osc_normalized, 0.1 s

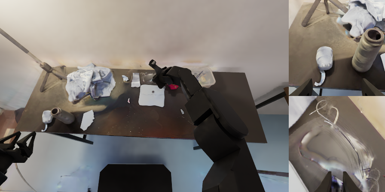R 635 -141 13, 37 45 -81, 78 -63 1, 13. L 308 357 149, 87 1 -50, 1 -100 0, 55. Camera 229 -97 659, 43 2 -90, 1 -100 -2

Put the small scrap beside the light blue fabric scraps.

[0.007, -0.010, -0.006, -0.016, -0.002, -0.004, 0.88, 0.000, 0.000, 0.000, 0.000, 0.000, 0.000, -0.11]
